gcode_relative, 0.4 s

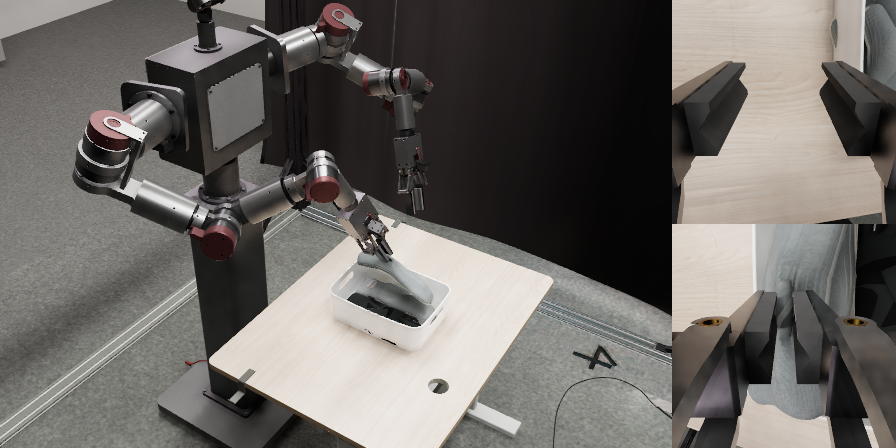R 454 38 177, 27 42 -87, -1 -90 -43, 9. L 430 238 199, 32 -23 -92, -1 -97 24, 43. Camera 1203 -1302 1317, -46 69 -56, 83 56 0

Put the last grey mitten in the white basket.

T1 G91 G1 X-1.0 Y-17.1 Z-54.9 A-4.1 B0.1 C0.2 S0.0
T2 G91 G1 X0.0 Y0.0 Z0.0 A0.0 B0.0 C0.0 S43.6
